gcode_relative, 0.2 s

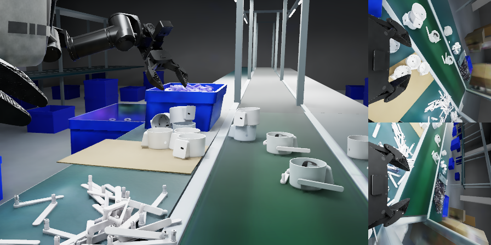R 376 -445 255, 76 32 -57, 37 -93 -4, 92. L 324 462 197, 55 -43 -72, -65 -76 -4, 92. Camera 592 -801 319, -18 97 -18, 98 19 0

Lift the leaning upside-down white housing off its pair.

T2 G91 G1 X7.1 Y28.2 Z-28.3 A6.2 B7.0 C-7.0 S92.4
